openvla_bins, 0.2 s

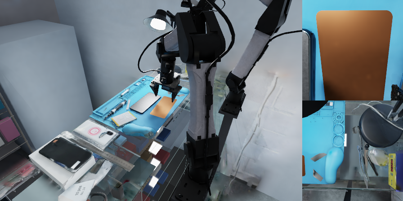R 183 -340 858, -41 59 70, 53 -47 71, 94. L 62 -19 842, -3 75 67, 87 35 -35, 83. Camera 514, 0 -82 -57

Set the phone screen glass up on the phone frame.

128 128 128 128 128 128 255 124 137 125 123 126 125 224
